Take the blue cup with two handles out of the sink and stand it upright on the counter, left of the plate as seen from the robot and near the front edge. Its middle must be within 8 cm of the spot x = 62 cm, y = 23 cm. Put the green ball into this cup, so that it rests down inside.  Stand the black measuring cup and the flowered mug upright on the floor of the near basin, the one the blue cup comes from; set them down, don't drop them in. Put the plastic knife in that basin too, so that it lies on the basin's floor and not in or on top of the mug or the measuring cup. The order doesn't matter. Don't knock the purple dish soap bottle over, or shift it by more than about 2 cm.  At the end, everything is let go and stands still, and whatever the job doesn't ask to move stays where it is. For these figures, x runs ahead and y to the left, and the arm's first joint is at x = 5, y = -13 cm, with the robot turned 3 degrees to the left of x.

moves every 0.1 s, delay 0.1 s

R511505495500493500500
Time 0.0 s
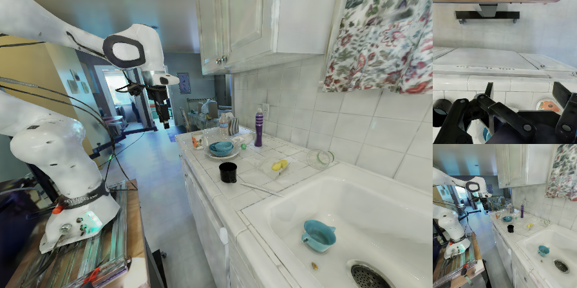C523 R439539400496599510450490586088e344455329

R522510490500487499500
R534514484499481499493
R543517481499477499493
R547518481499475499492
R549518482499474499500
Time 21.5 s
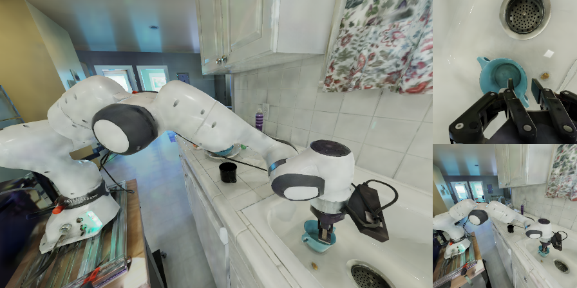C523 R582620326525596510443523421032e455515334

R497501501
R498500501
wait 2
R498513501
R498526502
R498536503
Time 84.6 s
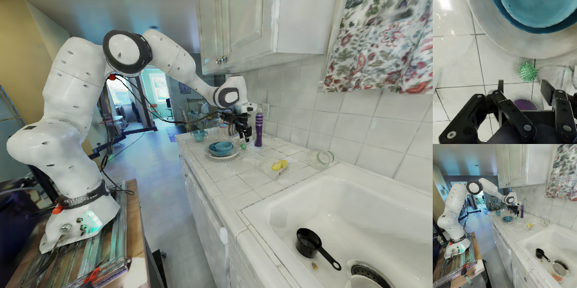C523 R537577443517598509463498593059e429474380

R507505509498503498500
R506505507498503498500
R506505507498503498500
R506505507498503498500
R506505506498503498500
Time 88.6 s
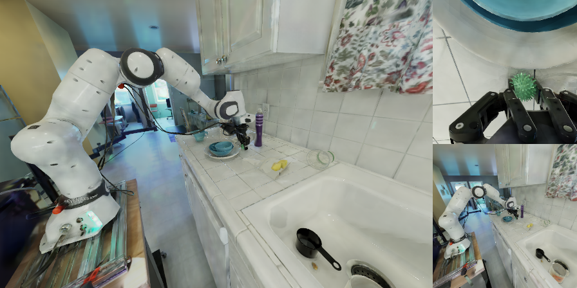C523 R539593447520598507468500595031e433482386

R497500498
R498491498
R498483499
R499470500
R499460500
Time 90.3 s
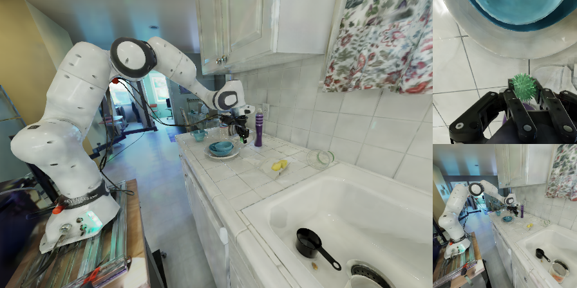C523 R537581446519598506468500595031e429476384

R504500502
R504499502
R504499502
R503499501
R501500501
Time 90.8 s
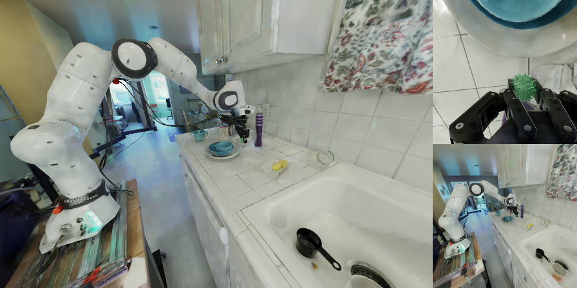C523 R538581446519598506468500595031e430477384

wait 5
R497488501
R495476502500500501490
R482471506
R468469508499500503490
R456472510498501504490
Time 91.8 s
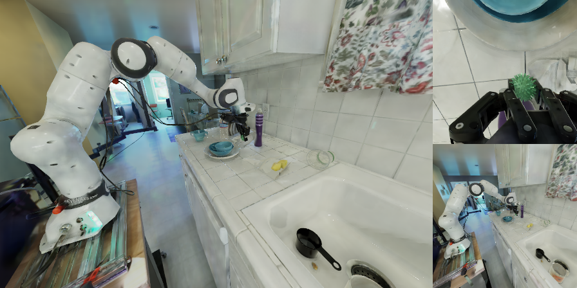C523 R537576449520598508467499594031e428475384

R447476509497501505490
R443480508497502505490
R442482506497503505490
R443482503497503504490
R443482502497504504490
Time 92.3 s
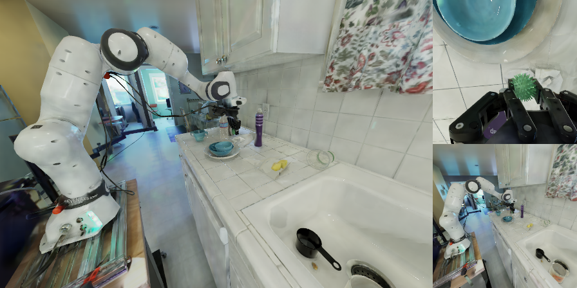C523 R523569457515599508465498594031e421469384

R444482502497503503490
R444482502496503503490
R445483503496503503490
R446485504496504503490
R447487506496504503490
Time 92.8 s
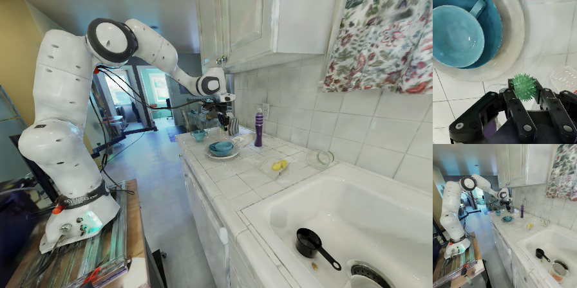C523 R506564464511599507465497594031e414464383

R449489507496503502490
R451491509496503502490
R452493510495503502490
R454495512495503502490
R456497513495503502490
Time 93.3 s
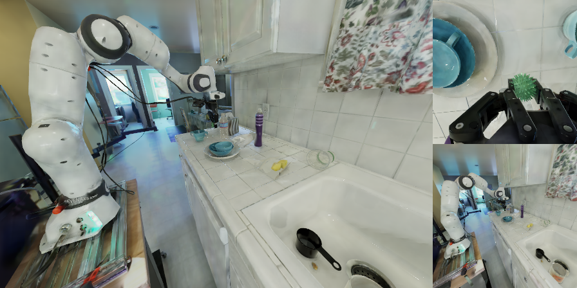C523 R490561473507600506465497594031e409461384

R458499516496503502490
R461500517496504502490
R463502520496504502490
R466504522496504502490
R469507526496503502490
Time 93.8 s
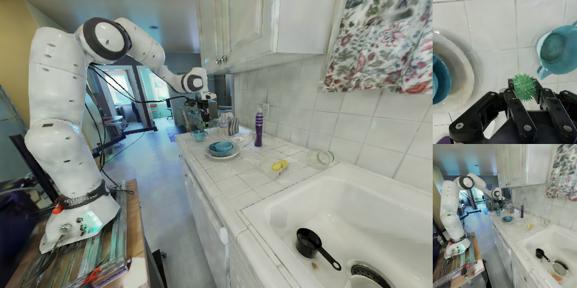C523 R474562484503600505465497594031e406462387

R473509528496503501490
R482508521496503501490
R486508519496504501490
R489507516496504500490
R490506515496504500490
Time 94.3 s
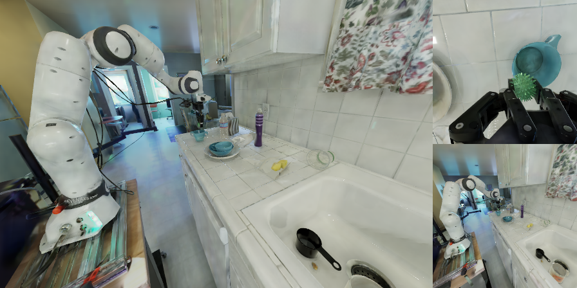C523 R467565493501600504465497594031e406464392

R490505513496503500490
R491504510496503500490
R493503508496503499490
R494503506496503499490
R495502505496503499490
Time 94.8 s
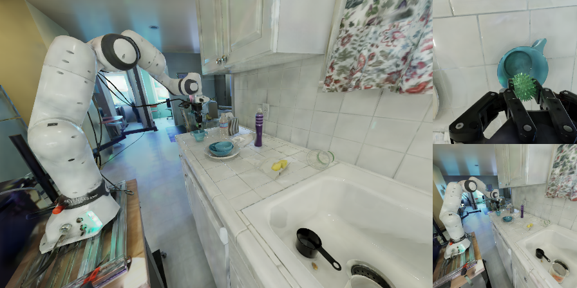C523 R463567498499600503466497594031e407467395

R495502504496503499490
R495502504496503499490
R495502503496503499490
R497502501496503499490
R498501499496503499490
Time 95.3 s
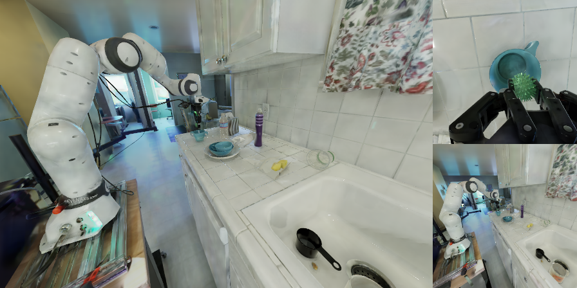C523 R461567501499600503465497594031e407469397

R500500497496503498490
R500500496497503498490
R500500496497503498490
R499500496497503498490
R499500496497503499490
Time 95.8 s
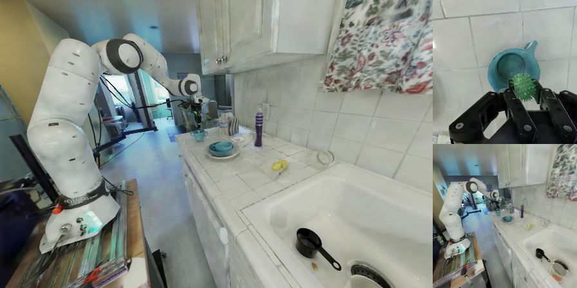C523 R461567501499600502467498594031e407469397

R499499497
R501499498
R502500499
R502500499
hold
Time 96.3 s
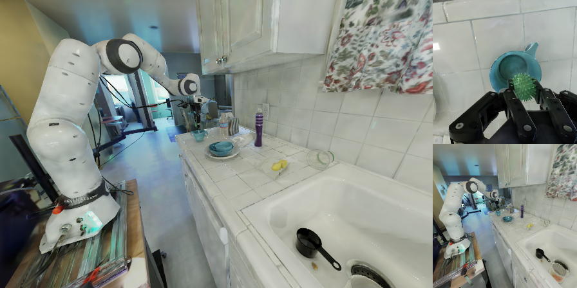C523 R461567500500600500469500595031e407469398

hold
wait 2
R500510499
R501520498
R502530497
R503536498
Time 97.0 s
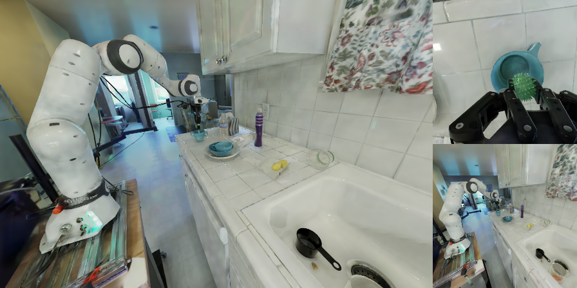C523 R461572499499600498469501595031e408471399

R503536498
R503534498
R502528498502499499490
R501522499502499498490
R500513499503499498490
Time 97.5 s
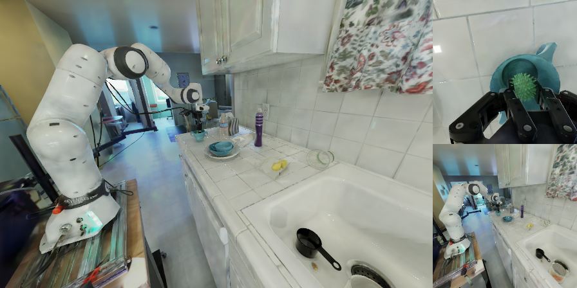C523 R462583499499600497469502595031e410474401

R500507499503499498490
R500503499503499499514
R500501498502499499511
R500501498502499499511
hold
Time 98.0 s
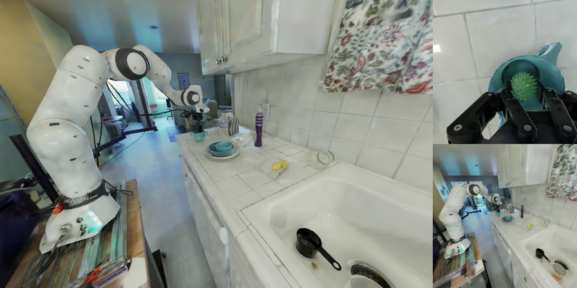C523 R462584499499600498469501595042e410475402

R500501498
R499500497
R499498496
R499496497
R500496497
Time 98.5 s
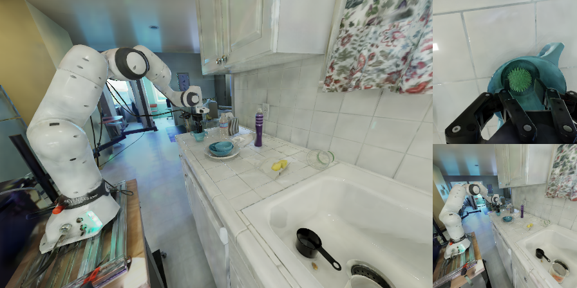C523 R462585499500600499469501595042e410474401

R500497498
hold
R500492500
R499484501
R499471501
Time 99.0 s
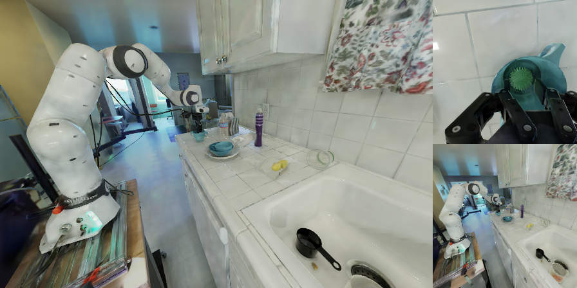C523 R463582499501600500468500595042e409472399

R498462500
R497456499
R497453499
R497453501
R497454502
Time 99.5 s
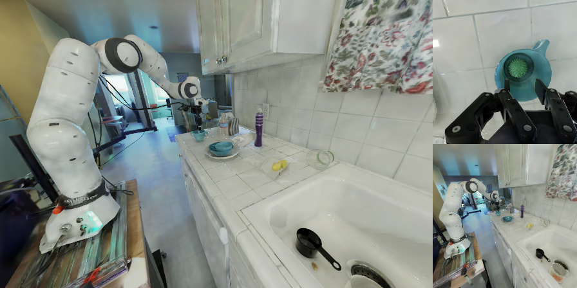C523 R463568498502600501468500595042e406468396

R497457503
R496458504499500503500
R496471504499500503500
R495483505499500503500
R495494505499500504500
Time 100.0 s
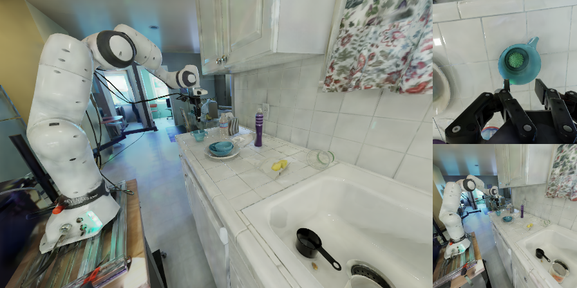C523 R463554497503600501468500595042e405465394

R495500505499500504500
R496500505499500504500
R496500505499500504500
R497500506500500503500
R499500507
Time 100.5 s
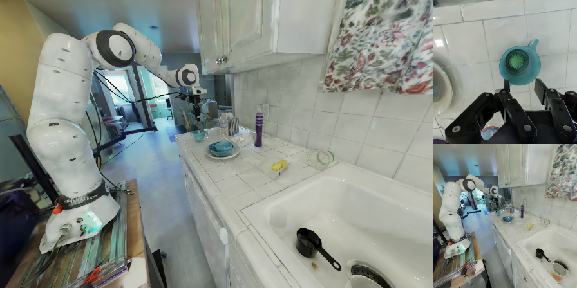C523 R462554497502600500468501595042e405465394

R500501506
R500501504
R500501502
hold
hold
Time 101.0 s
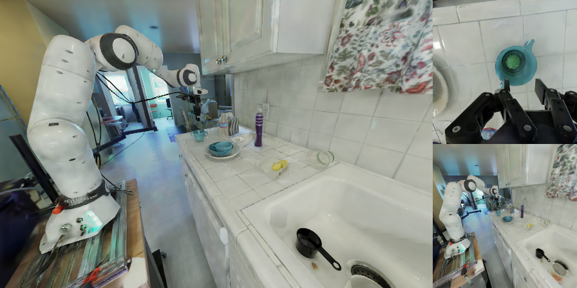C523 R462554499500600500468500595042e406466395

hold
hold
hold
hold
hold
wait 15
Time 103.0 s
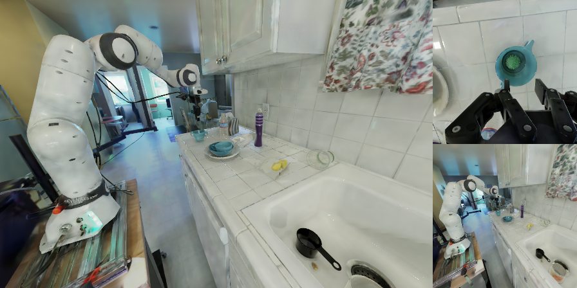C523 R462554498500600500468500595042e405466394

hold
hold
hold
hold
hold
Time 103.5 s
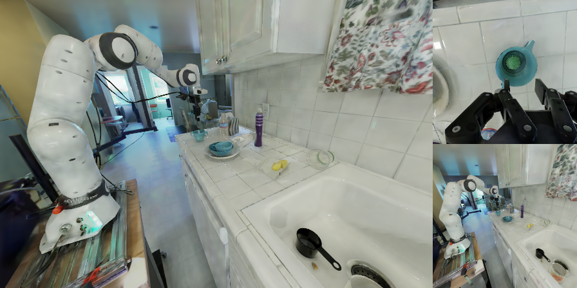C523 R462554498500600500468500595042e405466394

done
